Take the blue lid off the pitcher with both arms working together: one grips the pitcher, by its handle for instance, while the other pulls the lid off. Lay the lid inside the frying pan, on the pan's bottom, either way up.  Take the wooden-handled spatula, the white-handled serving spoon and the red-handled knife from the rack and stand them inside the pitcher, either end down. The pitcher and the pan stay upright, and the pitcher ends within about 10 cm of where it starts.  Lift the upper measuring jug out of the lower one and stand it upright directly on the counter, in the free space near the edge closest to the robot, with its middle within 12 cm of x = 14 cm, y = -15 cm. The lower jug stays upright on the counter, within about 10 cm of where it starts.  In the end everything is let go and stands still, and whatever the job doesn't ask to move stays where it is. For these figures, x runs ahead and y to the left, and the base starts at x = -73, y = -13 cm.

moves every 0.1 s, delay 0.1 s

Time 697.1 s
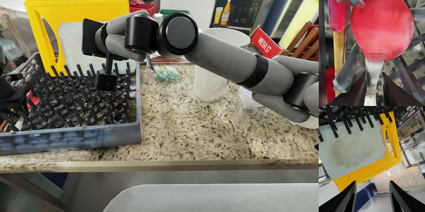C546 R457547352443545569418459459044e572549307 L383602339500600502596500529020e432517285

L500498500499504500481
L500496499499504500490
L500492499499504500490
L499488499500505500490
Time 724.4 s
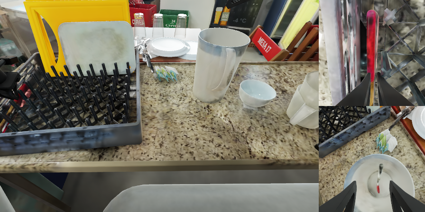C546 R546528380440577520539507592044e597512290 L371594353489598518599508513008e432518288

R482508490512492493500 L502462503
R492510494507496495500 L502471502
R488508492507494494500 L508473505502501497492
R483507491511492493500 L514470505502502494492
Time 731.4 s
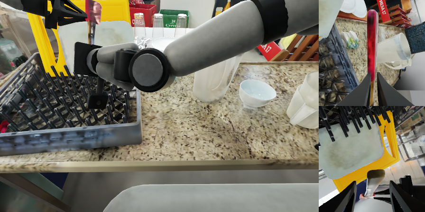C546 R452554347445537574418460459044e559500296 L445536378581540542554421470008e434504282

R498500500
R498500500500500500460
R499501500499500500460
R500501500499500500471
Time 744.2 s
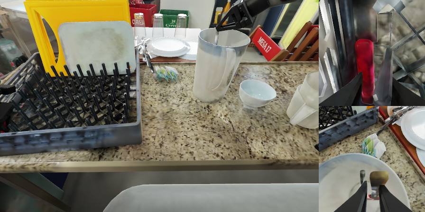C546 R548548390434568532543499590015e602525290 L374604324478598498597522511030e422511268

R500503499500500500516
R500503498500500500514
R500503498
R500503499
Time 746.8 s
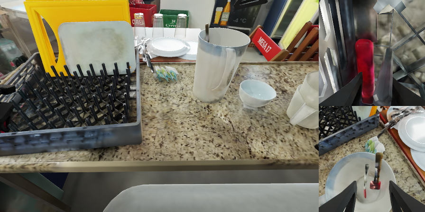C546 R556529386434568531542500591043e603515286 L374604324478598499597522511030e422511268

R501496500
R501496500
R501496500
R501496500
R500497500
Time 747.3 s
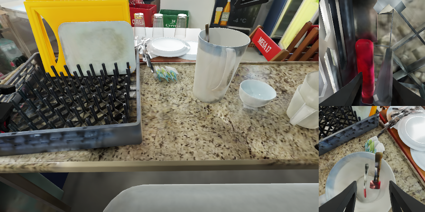C546 R556529386434568531542500591043e602515286 L374604324478598499597522511030e422511268

R499498500
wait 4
L502500500
L503501500
L502503500
L500504500
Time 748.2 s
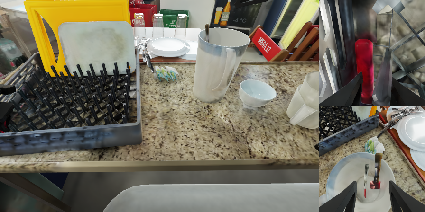C546 R556528386434568531542500591043e602515286 L374604324478598499597522511030e422511268

L500504499
L501504500
L500504501
L500505500
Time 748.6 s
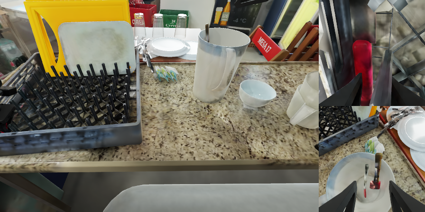C546 R556528386434568531542500591043e602515286 L374605323478598499597522511030e422512269

L500500500
L500500500
hold
L502500499
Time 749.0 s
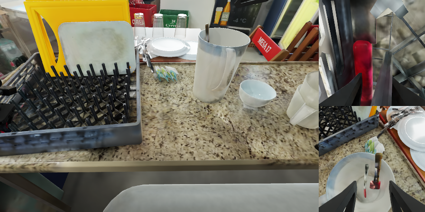C546 R556528386434568531542500591043e602515286 L374605324478598499597522512030e422512269

L502500499
hold
L502501499
L505503499
L504502498500499498500
L506502498500499495500
L508502498500498493500
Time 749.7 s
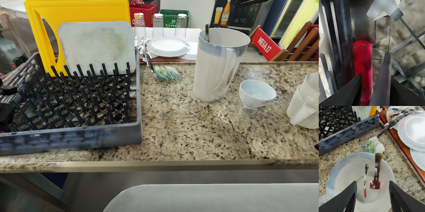C546 R556528386434568531542500591043e602515286 L374605324479598500597521512030e422512269

L508502499500498492500
L510502498499498491500
L509502498499499492500
L508501498499499493500
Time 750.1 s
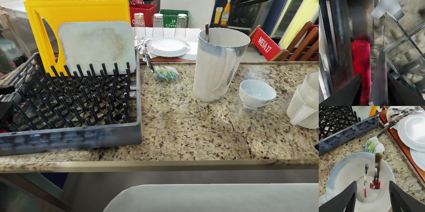C546 R556528386434568531542500591043e602515286 L376605325488599501598511514030e422512269

L507499498499499494500
L505496498499499496500
L504494498
L501494499
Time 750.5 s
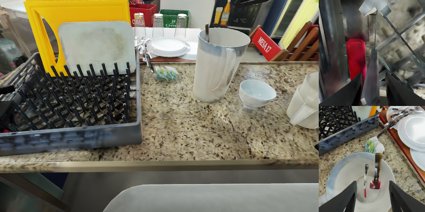C546 R556528386434568531542500591043e602515286 L378604324496600500599504516030e422512269

L499495499500500502500
L496497498499500505500
L493498498499501508500
L494499498499501506500
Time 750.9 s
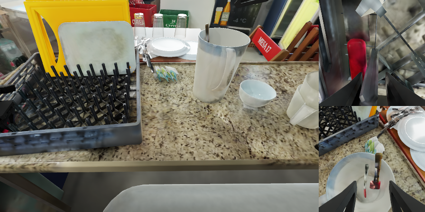C546 R556528386434568531542500591043e602515286 L378604324492600499599508515030e422512269

L495499498499501506500
L492498499499501508500
L494499500499501507500
L495499500500501505500
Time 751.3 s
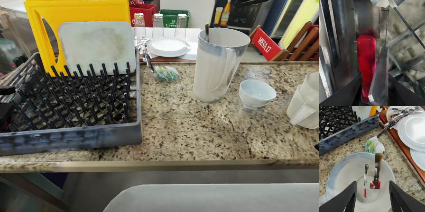C546 R556528386434568531542500591043e602515286 L375604323482598497597518514030e422512269

L496500500500501504500
L498500500
hold
hold
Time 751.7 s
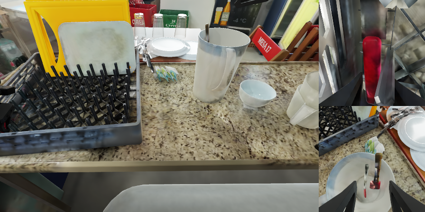C546 R556528386434568531542500591043e602515286 L374604323478598497597522513030e422512269

hold
hold
hold
hold
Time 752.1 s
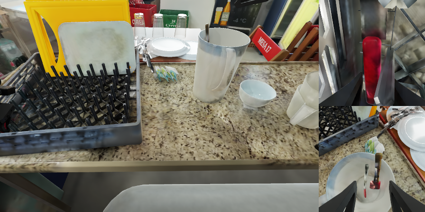C546 R556528386434568531542500591043e602515286 L374604323478598497597522513030e422512269

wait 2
L499500500
L499502500
L499503500
L499504500
L499505500
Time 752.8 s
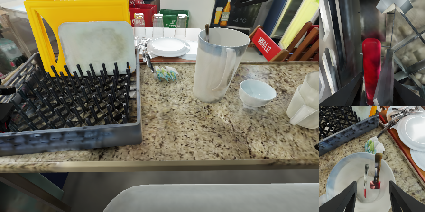C546 R556528386434568531542500591043e602515286 L374604323478597498597522513030e422512269

L500505500
L500504500
L500502501500500500495
L500502501500500500495
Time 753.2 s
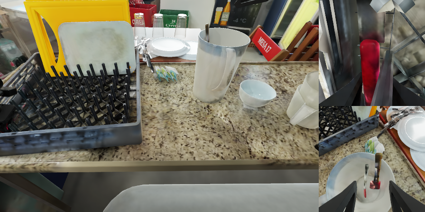C546 R556528386434568531542500591043e602515286 L374606323478598498597522512029e422512269

L501502500500500499492
L502501500500500499492
L502501500500500498495
L501501500500500498495
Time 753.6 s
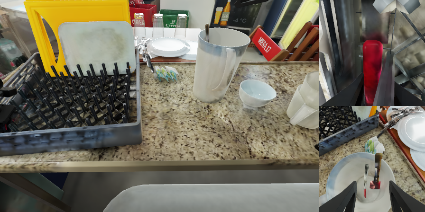C546 R556528386434568531542500591043e602515286 L373606323478597498597523512025e422512269

L502502500500500498506
L502502500
L502502500
L502502500500500498500
L502502499
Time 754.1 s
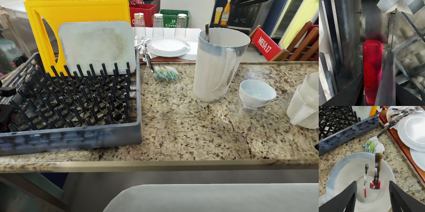C546 R556528386434568531542500591043e602515286 L373606323479598498597521513025e422512269

L503502499
L501499500
L500497500
L500495499
L500493499
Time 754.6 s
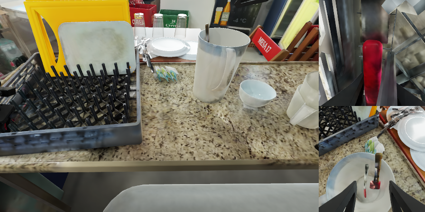C546 R556528386434568531542500591043e602515286 L373606323479598498597521513025e422512269

L499491500
L499492499
L500494499
L500494499
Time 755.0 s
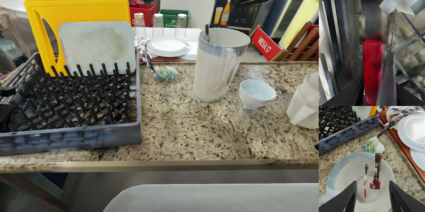C546 R556528386434568531542500591043e602515286 L373606323480598498597520512025e422512269

L499494499
L499494499
L499494498
L500495499
L499497500
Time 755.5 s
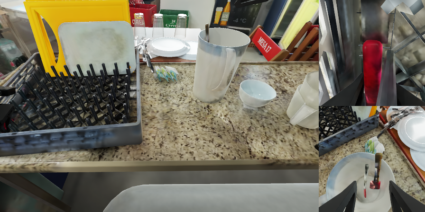C546 R556528386434568531542500591043e602515286 L374605323480598498597520513025e422512269

hold
hold
R488501497506496496500 L500488499
R476503494512492491500 L501476499
R471504493514490490500 L502465501
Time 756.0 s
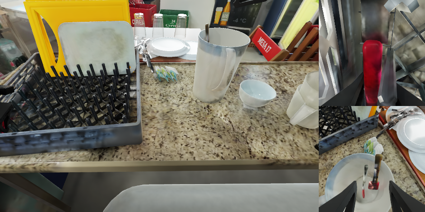C546 R553527385435569533539493592043e603515286 L374602323481598498597519513025e422511268

R475506494512491491500 L501462502
R488508497507495493500 L501473502
R486507496507495493500 L502473502
R481505496511494492500 L503468501500501499500
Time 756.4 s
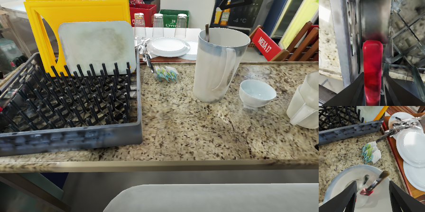C546 R543528383439571537527475593043e604515285 L374590323481598498597519514024e423505265

R481504495509494494500 L502470503
R482506495509494493500 L508472509503501497500
R480507496512493491500 L516473514504502493500
R482506494508493494500 L512480512503502495500
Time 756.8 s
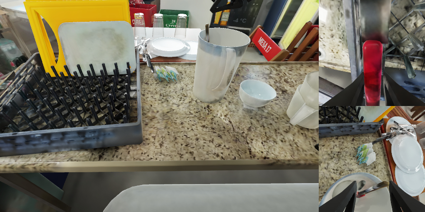C546 R536529381444571542515459590043e604516284 L377580324486599499598514512024e425502263

R483503495507494495500 L515483516505502494500
R482505497510494493500 L521486518506502490500
R479505494509493493500 L521487518505502491500
R477503494509493493500 L522485519506502491500
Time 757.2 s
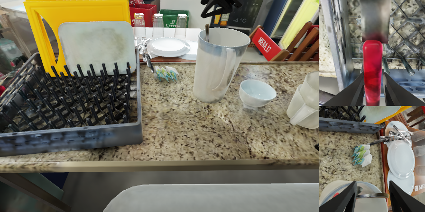C546 R529531379447571546503448585043e604516284 L385574330499600507599500510024e426500263

R478502495510493493500 L525486521506502489500
R477501493509492494500 L522487519506502490500
R477500494510492494500 L523487519506502490500
R477501495511493493500 L525486521507503489500
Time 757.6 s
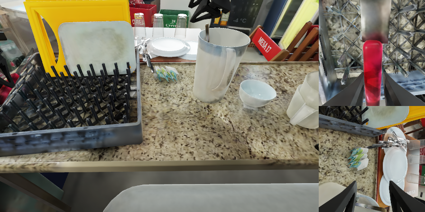C546 R521533377449570550491438578043e603516286 L394569337514598514599485507024e427499265

R477502493509493493500 L523487520506503490500
R476501493509492493500 L525488520506503490500
R476500494511492493500e495503507 L526487522507502489500
R477501493510492494500e495504507 L523488521507502490500
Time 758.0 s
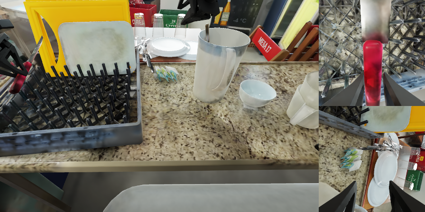C546 R513534376452568555477429567043e601516287 L404563344529593522595470503024e428498266

R476503492509492494500 L523488521506503490500
R477505494509492493500 L526488521507503488500
R477503493509492494500 L524489520506503490500
R475498492510492494500 L524489520506503489500
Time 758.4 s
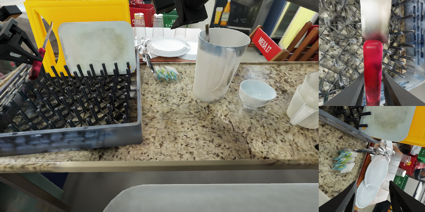C546 R505536374453566559464425555043e598517290 L414557352544585529589455497024e429498269

R475499493511492493500 L526488522507503488500
R476502492509492494500 L523490519506502490500
R476501492509492494500 L524489519506502490500
R476500492511492493500 L526487522507503488500
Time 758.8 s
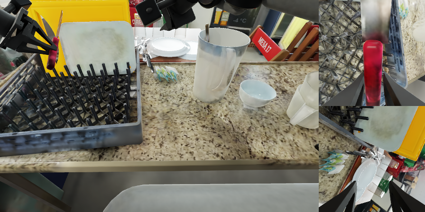C546 R497537372453562564452422540043e595516292 L423553360557575534582443490024e430499272

R477501492509492494500 L524488520507503489500
R477500493509493494500 L525490519506503489500
R476501494510492492500 L525488521507502488500
R478502494509493493500 L524488520507502490500
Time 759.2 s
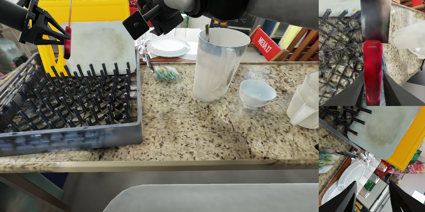C546 R488537369453557567441423524043e591515294 L433547367569561538571431482024e431501276

R478501494510492493500 L524490519506503490500
R474501493512491492500 L525488521507502489500
R479501494508493494500 L520491516505502491500
R477501493509492494500 L513495511503501495500
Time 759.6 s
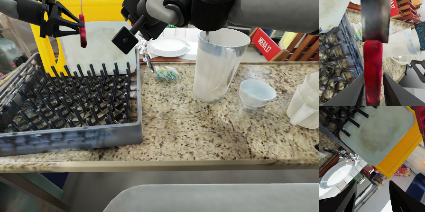C546 R479539367452553570431428507043e586514296 L443542375579546540558423474024e432503280

R474503494512491491500 L510495510504501495500
R468505491513490490500 L506496508503500497500
R465502489514489490500 L502499504
R469502491513490491500 L501499503
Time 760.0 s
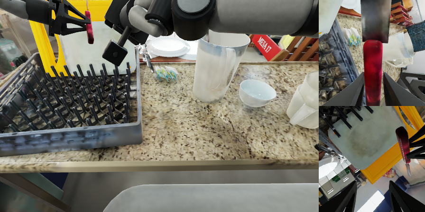C546 R469540365450546573423437487043e579512299 L446541377582541541554421471024e433504282

R475503492510491492500 L500500502
R480502494508493493500
R488500497505496496500
R490501496504496497500
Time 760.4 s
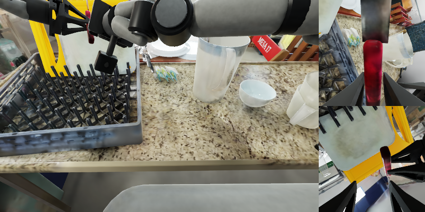C546 R460540362447541574419448471043e572510300 L446541377582541541554421471024e433504282

R491503497504496497500
R490503496504496496500
R490502496504496497500
R491501497504496497500e495502502
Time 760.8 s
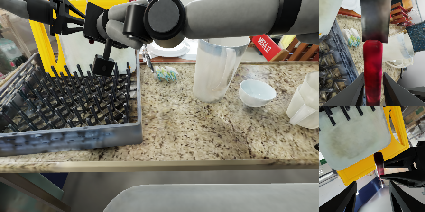C546 R457541361446539574419453465043e570509301 L446541378582541541554421470024e433504282

R492503497503497497500
R493504497502498497500
R495503498502498498500
R499503500
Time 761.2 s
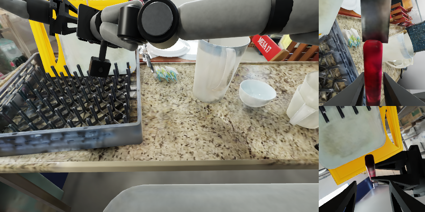C546 R454540360444537574419458460043e568509301 L446541378581541541554421470024e433504282

R500503500
R500503499
R500502499
R500502499
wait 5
R494504508
R490507515
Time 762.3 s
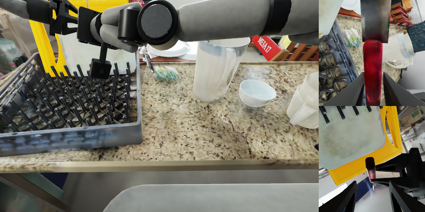C546 R453541361444537574419459459043e567510301 L446541378581541541554421470024e433504282

R490506513
R490506509
R491504509
R492504509
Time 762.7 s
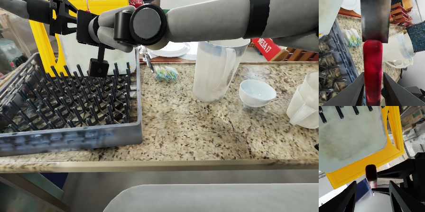C546 R450544366444537574418460459043e563512303 L446541378581541541554421470024e433504282

R493503507
R494501505
R495501505
R495501506
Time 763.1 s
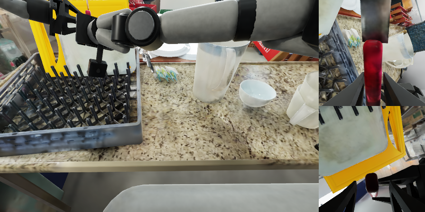C546 R448546369444538574418460459043e560513304 L446541378581541541554421470024e433504282

R495501506
R496501503
R497499501
R498499501
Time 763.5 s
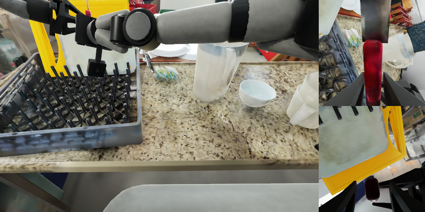C546 R447547370444538574418460459043e558514305 L446541378581541541554421470024e433504282

R499498501500500500460
R499498501500500500460
R499498501500501501471
R498497500500500501488
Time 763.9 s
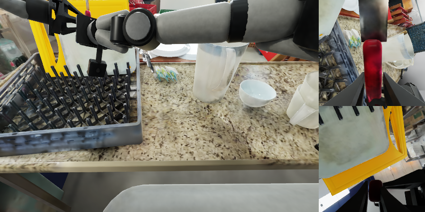C546 R447547371444538574418460459013e558514305 L446541378581541542555421471024e433504282

R499497500500500501488
R499497499500500501488
R499498500
R500498500
R500498500
R500498501
hold
R500498500
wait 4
L500500500500500500528
L500500500500501500528
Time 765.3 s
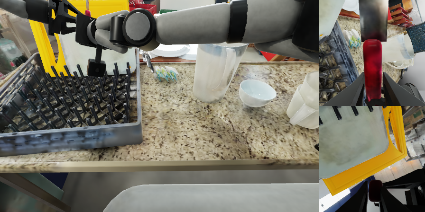C546 R446547371444537574418459459014e558515305 L446541378581541542555422471029e433504282

L500500500500500500517
R501503499
R501503499 L497500500
L497500499
